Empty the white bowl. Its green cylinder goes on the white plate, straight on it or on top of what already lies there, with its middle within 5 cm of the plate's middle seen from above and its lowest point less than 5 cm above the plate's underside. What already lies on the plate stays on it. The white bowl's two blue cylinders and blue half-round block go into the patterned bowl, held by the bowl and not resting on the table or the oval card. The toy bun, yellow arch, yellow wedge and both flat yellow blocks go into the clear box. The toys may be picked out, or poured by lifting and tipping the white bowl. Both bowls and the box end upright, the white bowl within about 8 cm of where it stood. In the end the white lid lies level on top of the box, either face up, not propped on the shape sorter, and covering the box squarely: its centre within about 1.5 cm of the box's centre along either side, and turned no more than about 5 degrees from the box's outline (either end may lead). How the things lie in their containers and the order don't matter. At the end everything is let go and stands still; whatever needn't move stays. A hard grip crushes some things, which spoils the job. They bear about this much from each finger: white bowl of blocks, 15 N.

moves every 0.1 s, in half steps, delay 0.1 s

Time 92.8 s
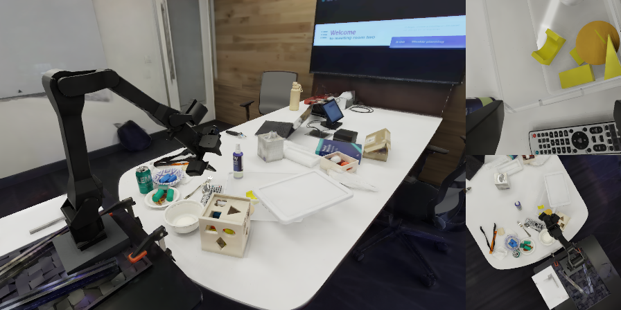C526 R484599433554578533474552419061

hold
R509502498502502501500
R535504494510506501500
R572508484520512502500
R603514470529516500500
R625514452534518498500
R638512431537520494500
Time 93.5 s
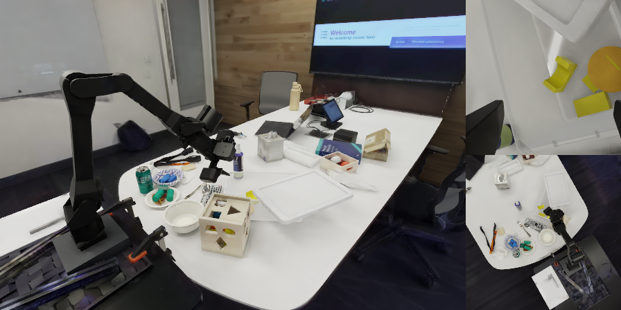C526 R500601428557573538467563430061

R638510410536518490500
R628508394534516485500
R610508385530514484500
R585504390524512484500
R559502409516510488500
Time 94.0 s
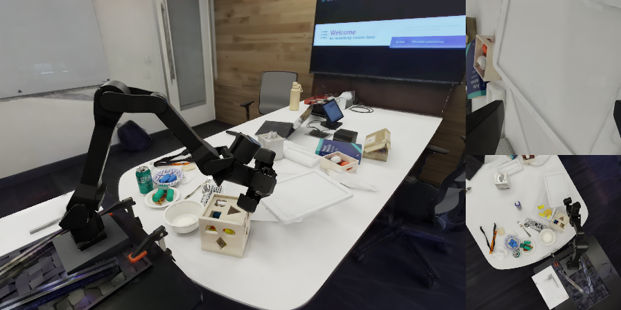C526 R531604403570553547465583457061

R534502443511506493500
R513502479
hold
hold
hold
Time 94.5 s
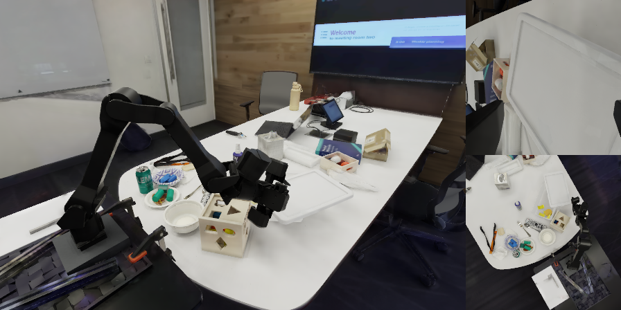C526 R537605393574547548468587464061

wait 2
R500510500
R498524499
R498532499
R498534499
R499522502
R500520500
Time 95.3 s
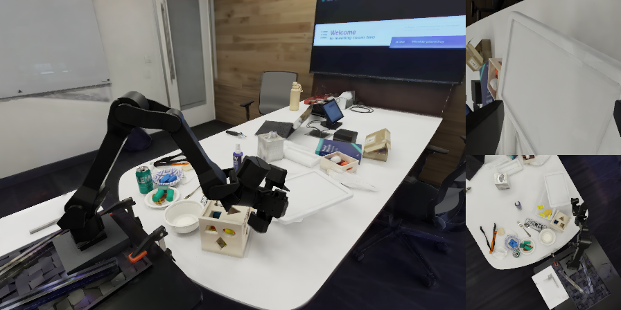C526 R537610393574547548468587464061

R500524500
R500530500
R498534499
R498524501
R498522499
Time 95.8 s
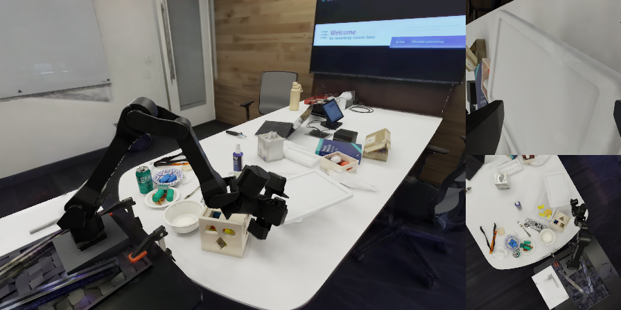C526 R537617393574547548468587464061

R500524500
R500530500
R499526502
R500524500
R500524500
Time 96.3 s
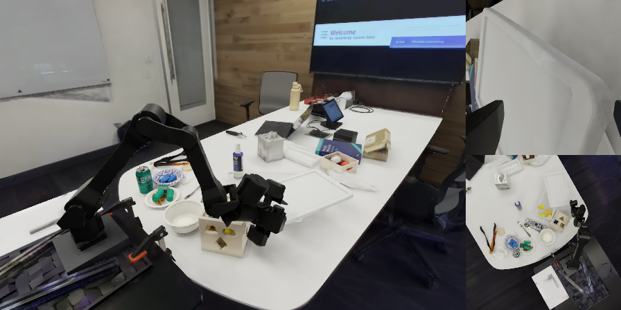C526 R537623393574547548468587464061

R500524500
R498518499
R500514500
R500518500
R500518500
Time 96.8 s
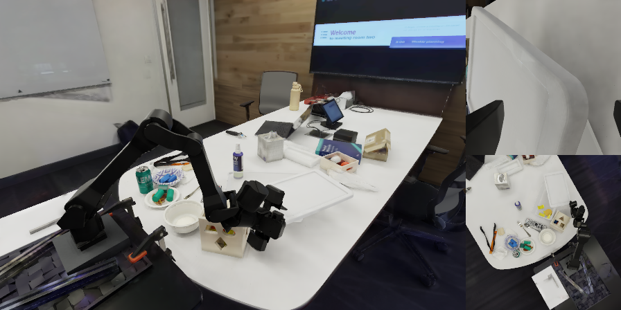C526 R536628393574547548468587464061

R500510500
R503508505
R503506509
R506508508500498500500
R505506506
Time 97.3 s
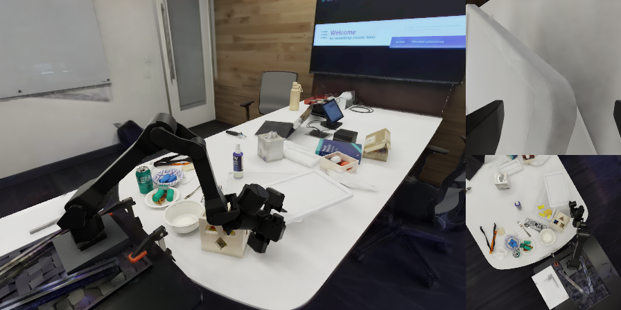C526 R537631394574547548468587464061

R505504506500498500495
R504502507499498502495
R506500508
R504502507
R505500506
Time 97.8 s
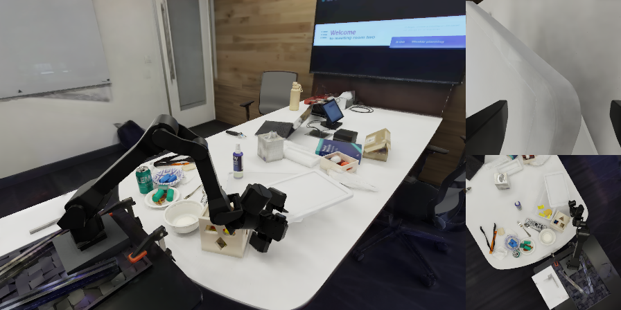C526 R538631396573548549468587463057

R503502505
R505502506502498501495
R504504507502498501495
R506500508500498500494
R507500506
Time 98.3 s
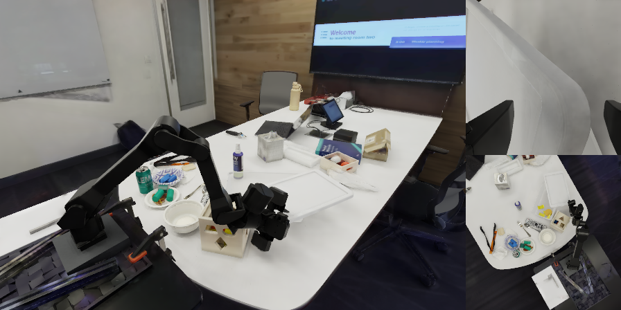C526 R540631397573547550468588464049

R505500506
R501502504499500502494
R501502504501498502490
R501502502500498500490
R502500501500500500490
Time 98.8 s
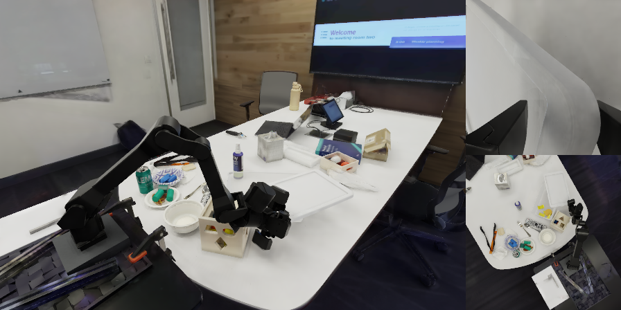C526 R540631399572548551468587463032

R499500502500500500491
hold
hold
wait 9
R499496498500500500494
R498492499500500500494
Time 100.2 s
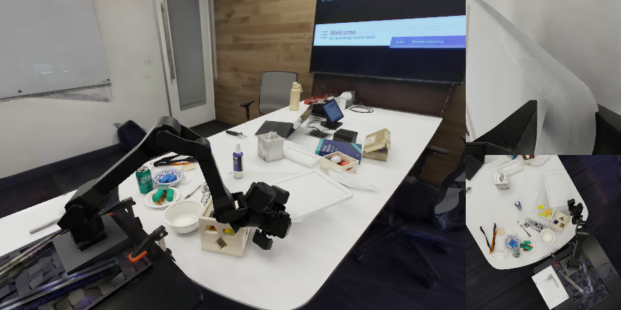C526 R541631399572547551468588464024

R500484500500500500494
R499482502500500500492
R500476500500500500494
R500472500500500500492
R500468500500500500491
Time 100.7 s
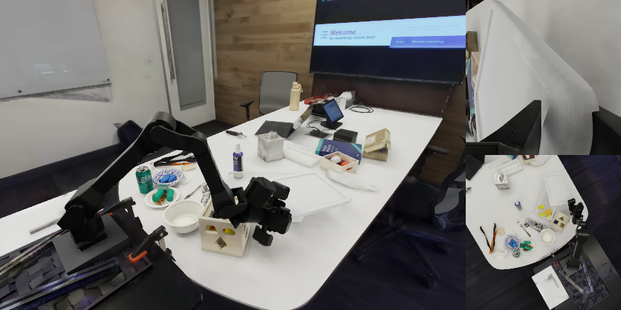C526 R541626398572547551468588464019

R500464500500500500492
R502462501501500502493
R501462502503500503495
R503458505506500502495
R505454506506502500495
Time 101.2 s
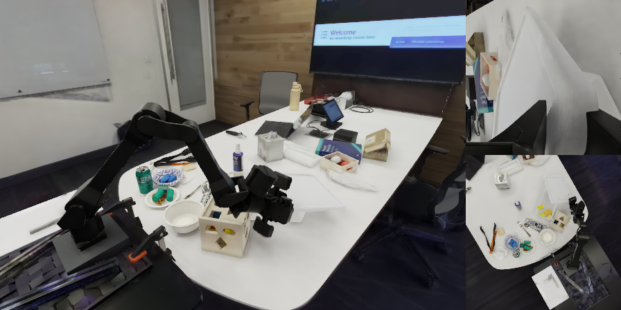C526 R541618399572548551467588465014

R502450509508504500504
R497448510511504499500
R487454515511508499500
R482458520510512501500
R480468519510514501504
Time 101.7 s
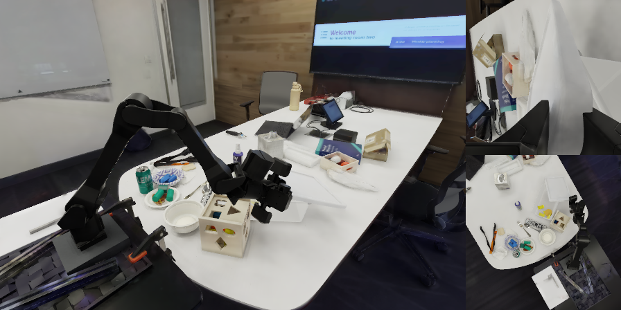C526 R539607401574544551465590473011

R481478515509514498500
R481484513509512498500
R486486511506508500500
R486490512506510500500
R483490516506512500500
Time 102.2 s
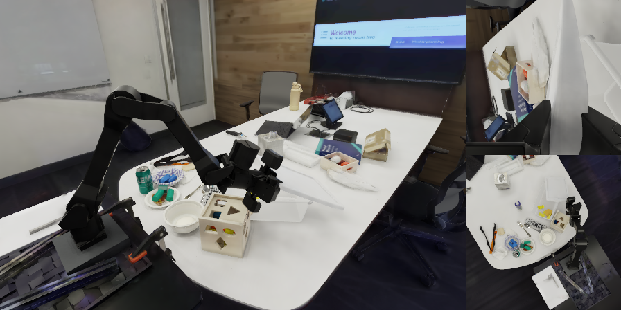C526 R535602405579541546462591483010

R481490521507514498500
R487492515504510499504
R485494514502510499500
R485494516504512499500
R483494522505512497500
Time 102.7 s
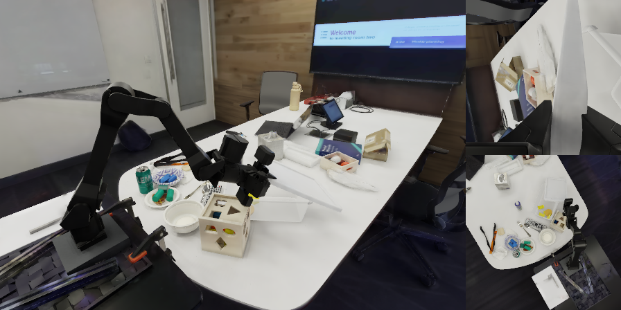C526 R530601409583540539461592489008

R489494516505510497500
R489496516502510499500
R489496517502510499500
R489496517502510499500
R489498516502508499500
